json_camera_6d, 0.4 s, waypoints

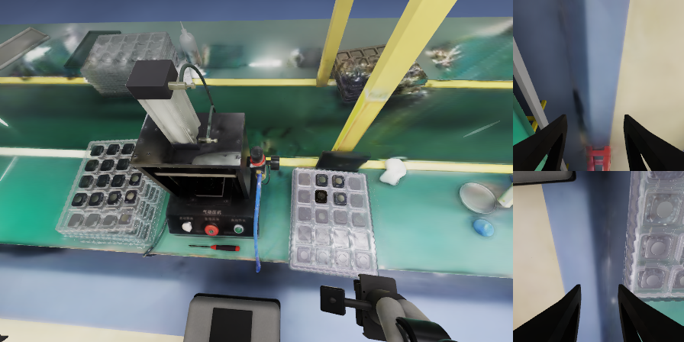R 231 287 455, 3 42 91, 12 -90 41, 31. L -537 372 415, -20 40 89, -5 91 -42, 47. Camera 671, -5 -43 -90
{"right": {"position": [0.231, 0.287, 0.455], "rotation": [-0.992, -0.102, 0.078, 0.125, -0.902, 0.414], "gripper": 0.031}, "left": {"position": [-0.537, 0.372, 0.415], "rotation": [0.978, 0.134, 0.161, -0.055, 0.906, -0.421], "gripper": 0.047}}

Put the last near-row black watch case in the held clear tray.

{"right": {"position": [0.232, 0.296, 0.433], "rotation": [-0.992, -0.097, 0.086, 0.124, -0.901, 0.416], "gripper": 0.032}, "left": {"position": [-0.537, 0.372, 0.415], "rotation": [0.978, 0.133, 0.160, -0.054, 0.905, -0.421], "gripper": 0.046}}
